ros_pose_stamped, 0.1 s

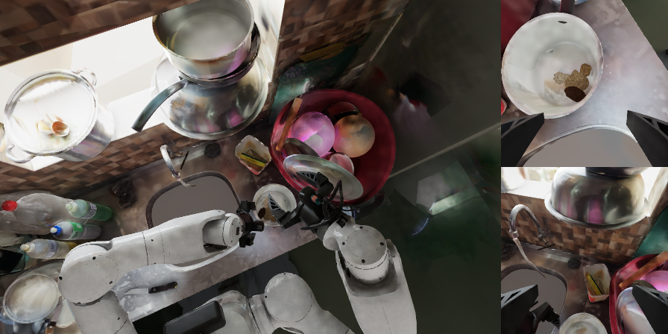R 259 -309 457, 78 21 -58, 27 -96 2, 90. L 235 -211 140, 0 -40 -92, -89 42 -18, 90. Camera 170 -169 1159, 24 -11 -96, -39 -92 0
right_pose: {position: {x: 0.2591, y: -0.3088, z: 0.4574}, orientation: {x: -0.881, y: -0.127, z: -0.453, w: 0.052}}
right_gripper: {position: 0.0895}
left_pose: {position: {x: 0.2346, y: -0.2112, z: 0.1395}, orientation: {x: 0.509, y: -0.836, z: 0.174, w: 0.108}}
left_gripper: {position: 0.0898}

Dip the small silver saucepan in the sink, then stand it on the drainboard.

right_gripper: {position: 0.0894}
left_pose: {position: {x: 0.2063, y: -0.2418, z: 0.1225}, orientation: {x: 0.502, y: -0.842, z: 0.168, w: 0.103}}
